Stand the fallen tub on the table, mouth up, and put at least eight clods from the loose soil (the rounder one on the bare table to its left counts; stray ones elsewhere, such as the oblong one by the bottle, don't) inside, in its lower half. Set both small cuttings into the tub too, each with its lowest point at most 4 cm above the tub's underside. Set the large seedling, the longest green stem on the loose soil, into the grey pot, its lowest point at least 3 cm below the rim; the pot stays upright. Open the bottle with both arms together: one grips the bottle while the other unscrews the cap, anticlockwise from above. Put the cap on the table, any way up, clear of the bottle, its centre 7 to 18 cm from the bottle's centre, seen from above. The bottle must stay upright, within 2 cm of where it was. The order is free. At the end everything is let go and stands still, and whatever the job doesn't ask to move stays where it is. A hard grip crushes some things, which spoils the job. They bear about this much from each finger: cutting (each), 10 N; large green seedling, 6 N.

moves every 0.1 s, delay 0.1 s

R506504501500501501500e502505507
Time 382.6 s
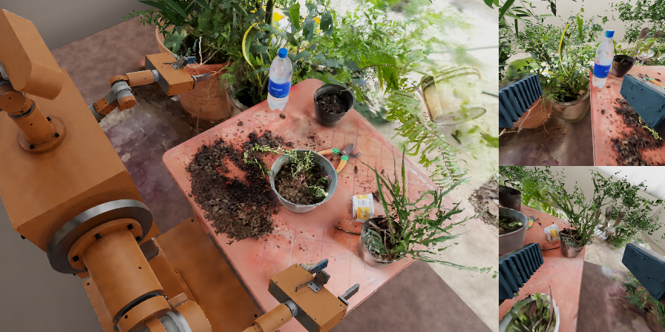C558 R561735318578535552562469428088e458733222 L464731493576533555558501419088e350745416

R523518506499504503500e508516527 L501502498
R541531517498506505500e517528554 L501503498
R551538535499505508500e527533577 L500502499
R550539558501502511500e534529594
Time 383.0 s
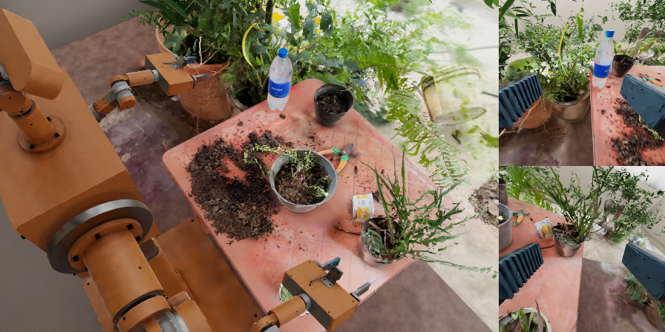C558 R573744323579541546559470425088e462739236 L464731493576533555558501419088e349745416

R542532580502497512500e539519603
R528520597502492512500e539506602
R514507601503489510500e535495591
R504496589503489507500e527489571
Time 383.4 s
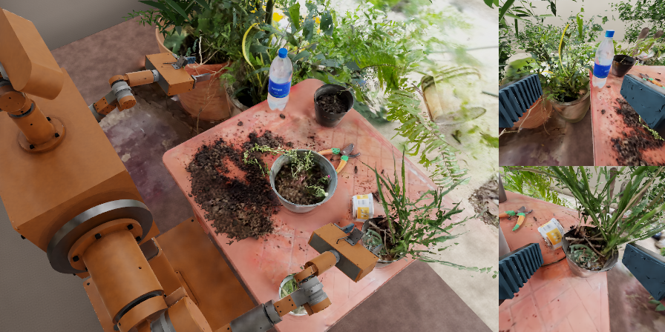C558 R588757361566553553570483431088e477745276 L464731493576533555558501419088e349745416

R499494557501493505500e517491544
R498497523500497502500e507495517
R500499505
hold
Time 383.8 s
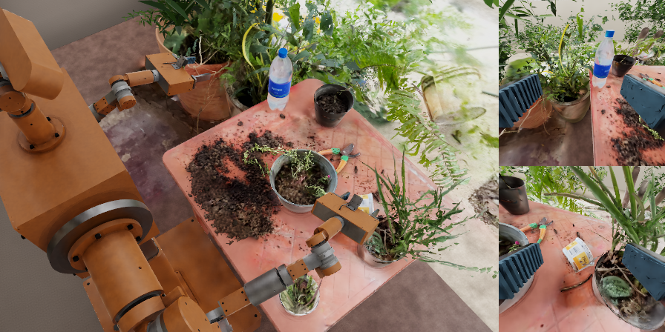C558 R588755376560555558575486435088e483743291 L464731493576533555558501419088e349745416

hold
R499501500
hold
R501504502499499501500e503499501
R506513505495497502500e512497508
R511521510489495504500e523492516
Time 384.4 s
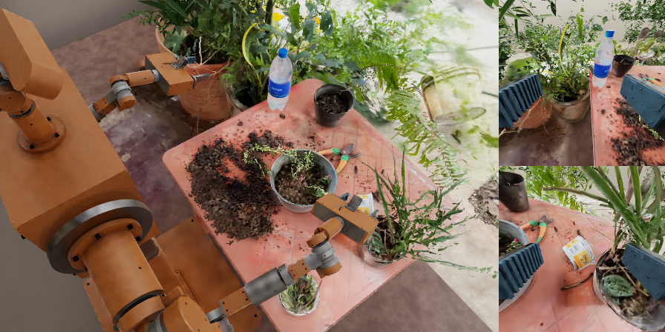C558 R589758377558558557576485437088e486741294 L464731493576533555558501419088e349745416

R515526515485493506500e534487524
R517526517482490507500e541481529
R515524516480488508500e545475532
R513518514480487509500e546470533
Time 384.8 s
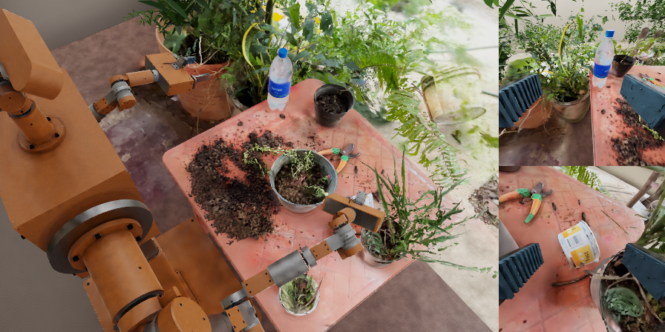C558 R595771382543578545586479454088e501734304 L464731493576533555558501419088e349745416

R509510511480487509500e545465532
R506502507481487509500e541463530
R503496503483487508500e536463526
R500492501486489507500e529467521
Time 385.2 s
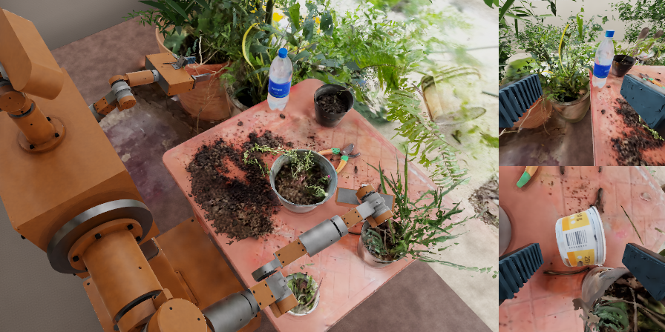C558 R597775384524593527596481478088e517721315 L464731493576533555558501419088e349745416

R499491500490492506500e521474515
R499492500494495503500e513483509
R500496500498498501500e505493504
hold
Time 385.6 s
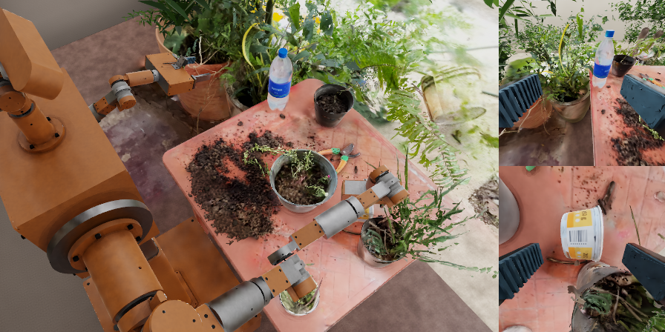C558 R597772384518597519598485487088e524713320 L464731493576533555558501419088e349745416

hold
hold
hold
R501506501
R501511503500498500500
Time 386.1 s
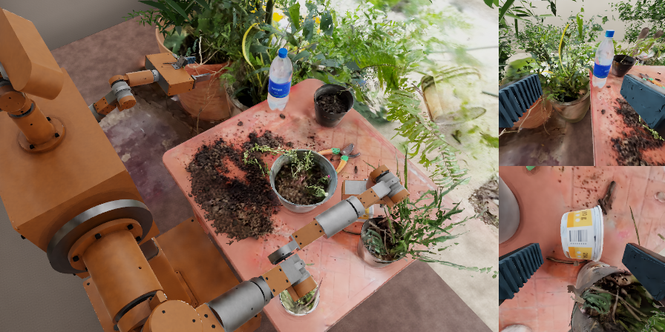C558 R596772384517597519598485487088e524713320 L464731493576533555558501419088e349745416

R500513503
R501514503
R502514503500499500500
R502514502
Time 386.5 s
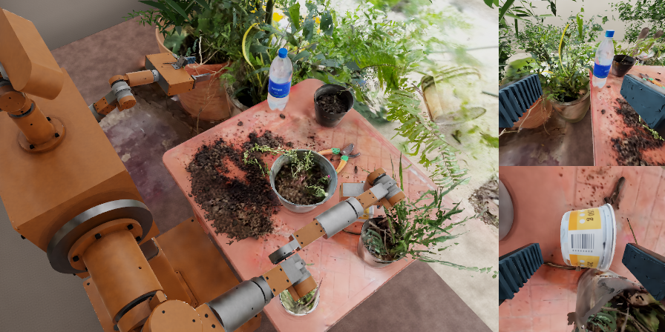C558 R596778386517597519598485490088e525712321 L464731493576533555558501419088e349745416

R501511502
R501511502
R502512502
R501508501
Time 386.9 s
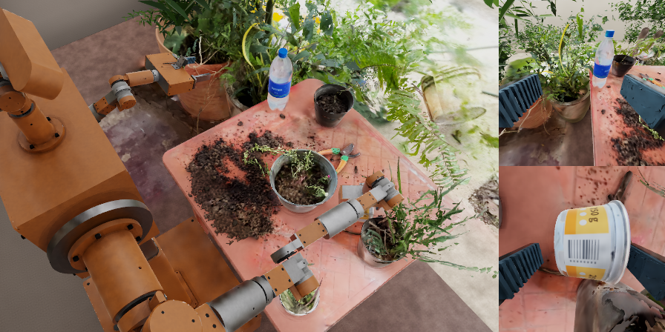C558 R597784387517597519598485491088e526711321 L464731493576533555558501419088e349745416

R500502501500500500495
R500500500500500500495
R500500500500500500490
R500500500500500500490
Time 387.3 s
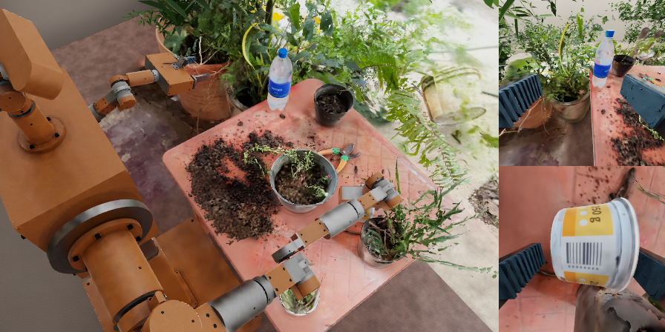C558 R597785387517597519598485491083e526711321 L464731493576533555558501419088e349745416

R500500500500500500490
R500500500500500500490
R500500500500500500490
R500500500500500500490
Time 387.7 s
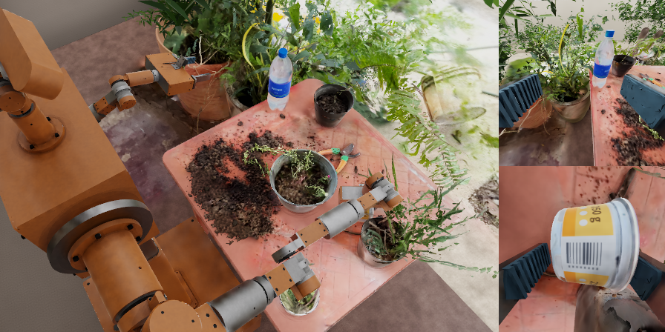C558 R597785387517597519598485491068e526711321 L464731493576533555558501419088e349745416

R500500500500500500490
R500500500500500500490
R500500500500500500490
R500500500500500500490
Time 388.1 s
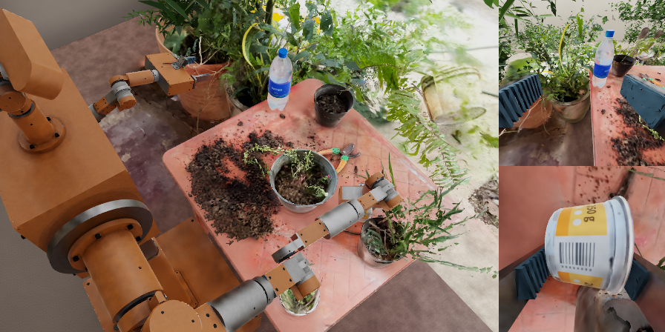C558 R597785387517597519598485491059e526711321 L464731493576533555558501419088e349745416

R500500500500500500495
R500500500500500500495
R500500500500500500495
R500499500500500500505
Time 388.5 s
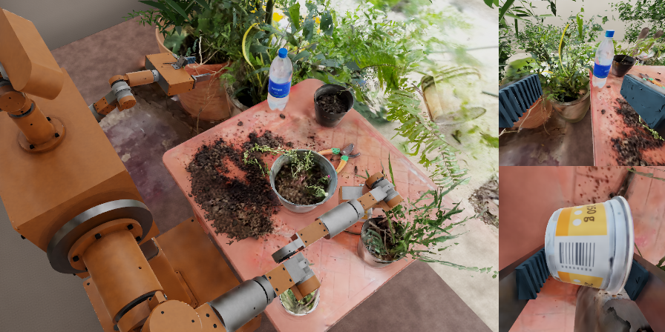C558 R597785387517597519598485491058e526711321 L464731493576533555558501419088e349745416

R500493501
R499488502
R499487502
R499487502
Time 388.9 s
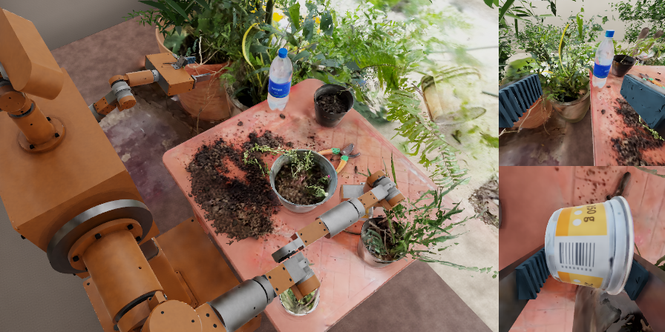C558 R597782387517597519598485490058e526711321 L464731493576533555558501419088e349745416

R499487502
R499486502
R499485503
R499485503
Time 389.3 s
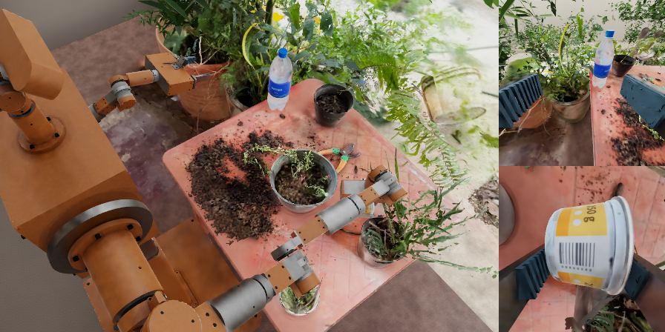C558 R597776388516597519598485490058e526710322 L464731493576533555558501419088e349745416

R499486502
R499491501
R500490502
R499487502
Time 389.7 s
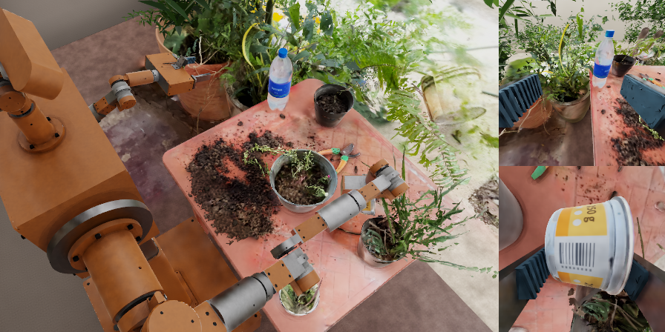C558 R596771389516597519598485490058e526709323 L464731493576533555558501419088e349745416

R499487502
R500493501
R500498501
hold
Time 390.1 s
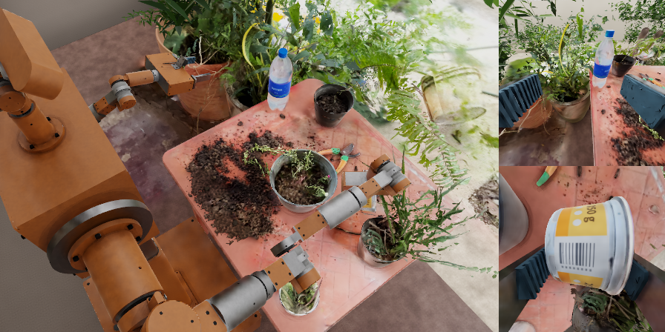C558 R596767389517597520598485490058e525709323 L464731493576533555558501419088e349745416

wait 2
R500502502501499499500e499503498
R500509506506497496500e490515493
R500516508512495492500e478530484
R497520507515494488500e466542476
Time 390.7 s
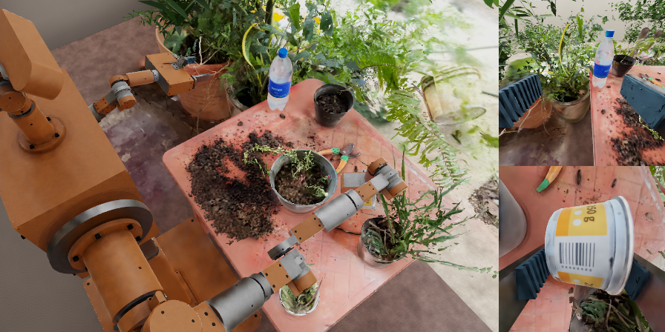C558 R596769392521594527598481492058e522713321 L464731493576533555558501419088e349745416

R495517502517494484500e455548468
R491508494519494480500e445550461
R487496483518496477500e437547455
R483484471516499476500e434540452
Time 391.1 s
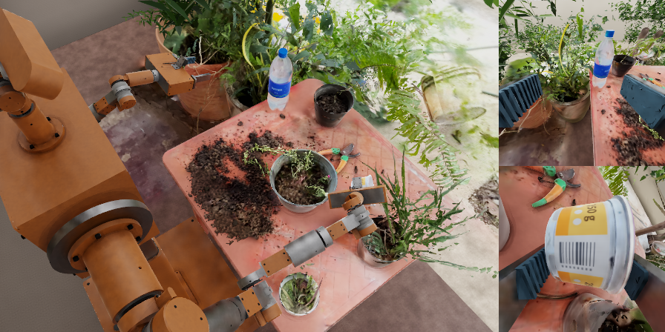C558 R595770392544570556587452491058e500733305 L464731493576533555558501419088e349745416

R480473463514501476500e433531452
R477467458511503478500e437521455
R477466460508504481500e445513462
R482472466506503486500e458507471
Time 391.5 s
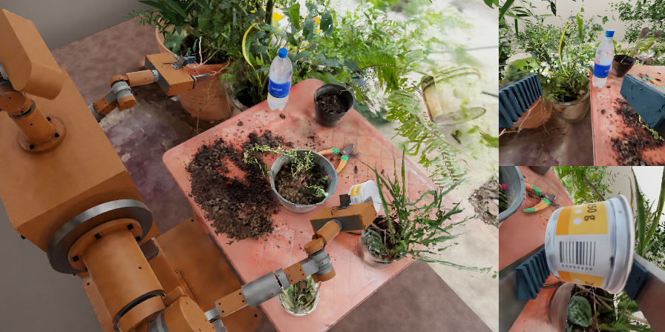C558 R587755376565540564566428478058e476744289 L464731493576533555558501419088e349745416

R488483479503502492500e475503482
R494496491e490501493
R499500498
hold
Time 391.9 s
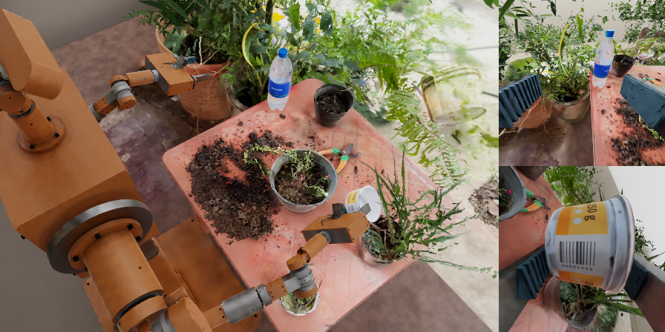C558 R584751370569534564560424475058e467745282 L464731493576533555558501419088e349745416

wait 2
R494506498499500499500e494500497
R478522493494499496500e478500488
R456541487487498493500e458498477
R435553481482496491500e441493468
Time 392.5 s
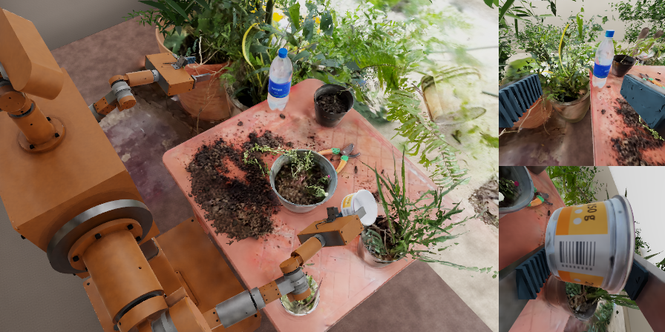C558 R576759367571535561555418483058e457744277 L464731493576533555558501419088e349745416

R419554478480494489500e431486462
R409547477480493488500e428478460
R406535479482492489500e431471462
R413523482486492490500e440468468
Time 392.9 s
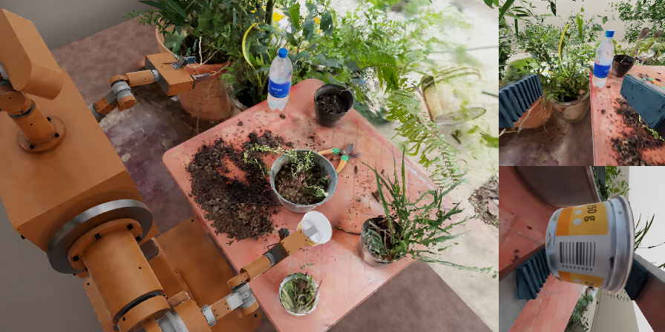C558 R540777358572538557539409513058e432737263 L464731493576533555558501419088e349745416

R430513487489493492500e454471476
R456507492493496496500e473481486
R482503497e490492494
R497500499
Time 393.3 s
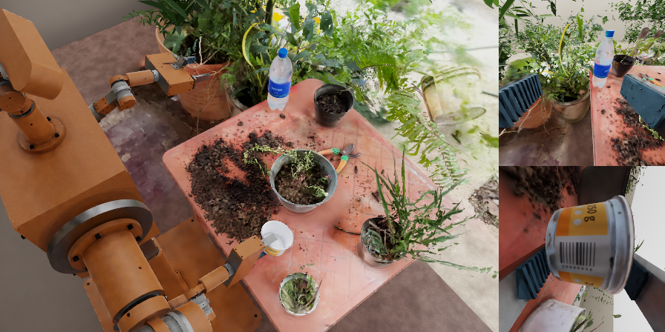C558 R520781355571539558530408525058e417728255 L464731493576533555558501419088e349745416

hold
hold
hold
R500505500500500500490
R500510500
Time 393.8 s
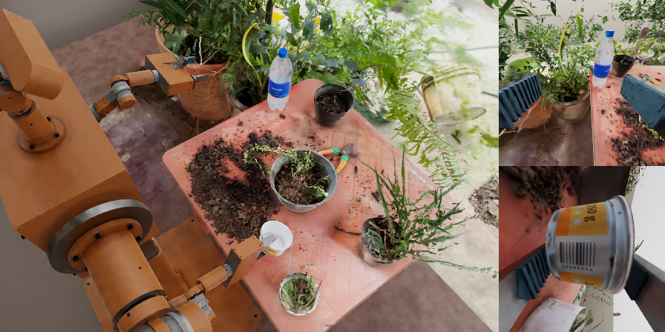C558 R521781355572538558530408525058e418728255 L464731493576533555558501419088e349745416

R500514500
R500514501
R500510500
R500507500
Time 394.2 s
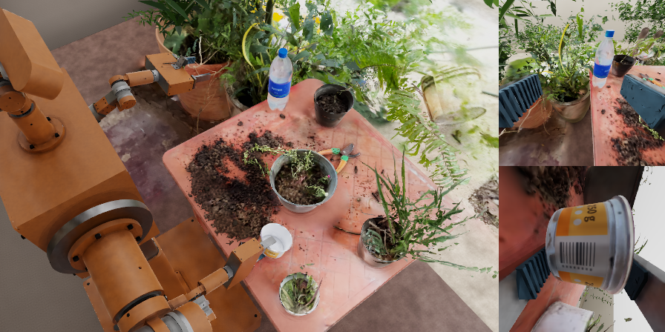C558 R520786355572539558530408525058e419730255 L464731493576533555558501419088e349745416

R500507500
R500504500500499500515
R500501500500500500515
R500500500500500500509
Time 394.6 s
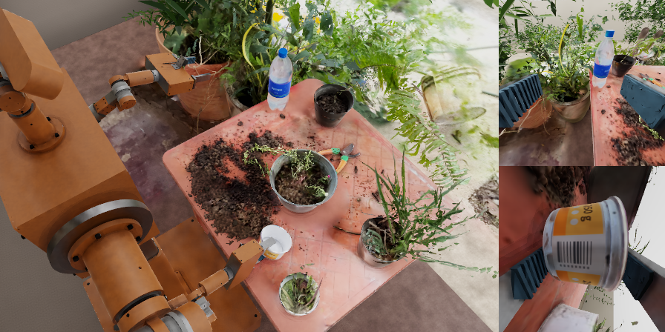C558 R520788354571539558530408525068e420730255 L464731493576533555558501419088e349745416

hold
hold
hold
R497500498
R495500496
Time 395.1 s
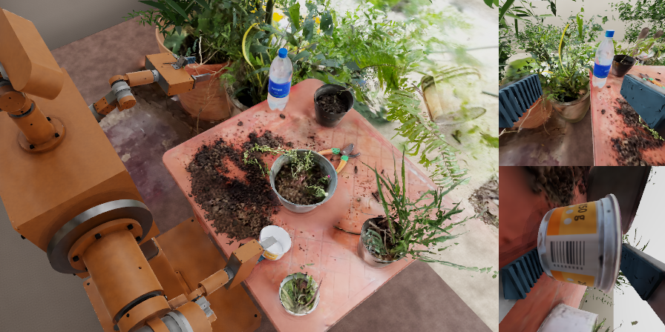C558 R520788354571539558530408525072e420730255 L464731493576533555558501419088e349745416

R492500493
R490500491
R490500492
R492495494
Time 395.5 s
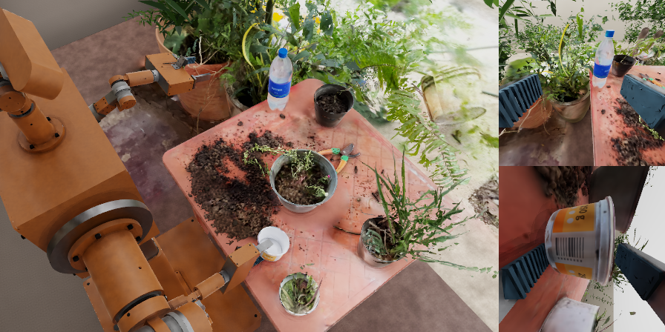C558 R517788351571539558530408525072e417728252 L464731493576533555558501419088e349745416

R493490495
R493489495
R494490495
R496489497
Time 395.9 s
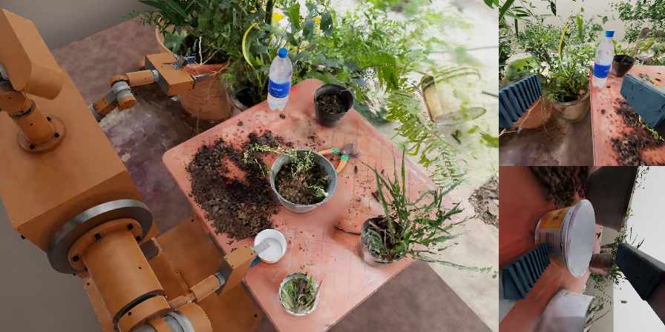C558 R514783349572538558530408524072e414725250 L464731493576533555558501419088e349745416

R498487498
R499486499
R499486499
R498485499
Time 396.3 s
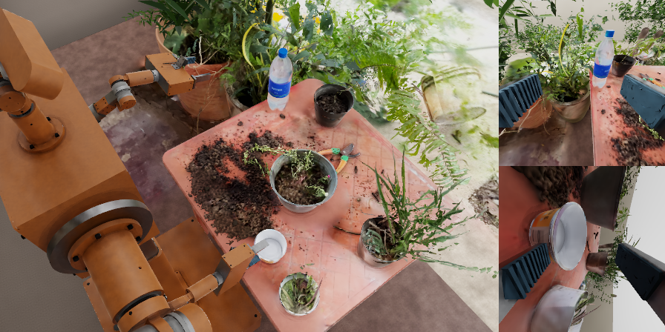C558 R514778349571539558530408525072e412723249 L464731493576533555558501419088e349745416

R498486499
R499487499
R499486499
R499488500
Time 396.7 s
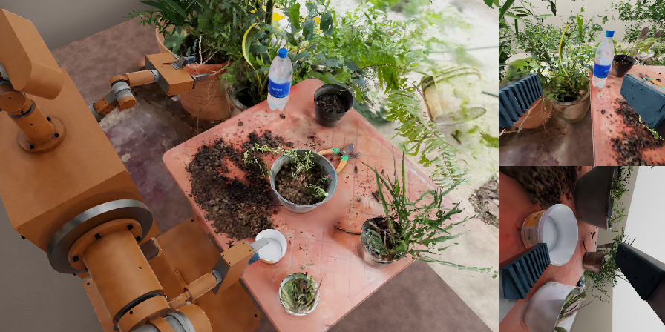C558 R513772348571539558530408525072e410721248 L464731493576533555558501419088e349745416

R500495500
hold
hold
hold
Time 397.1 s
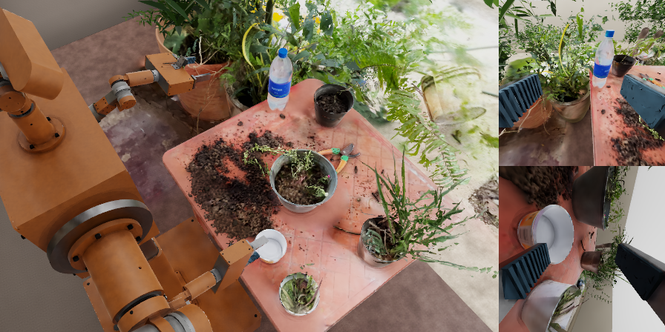C558 R513770348572538558530408525072e409721249 L464731493576533555558501419088e349745416

R500500502500500501500e500500502
R501500506500501504500e500502507
R503500510501501508500e501504515
R505498514501502511500e501506522
R505498515500503513500e502507527
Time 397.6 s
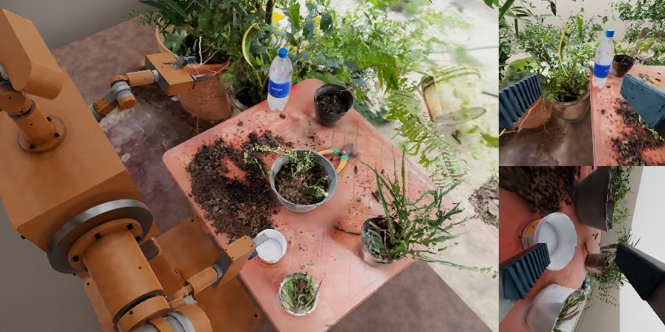C558 R513772352567547557541412524072e409722254 L464731493576533555558501419088e349745416

R505495515500504514500e503506530
R503494514501505515500e503506531
R501492512501505515500e503504531
R499492508500505514500e503503529
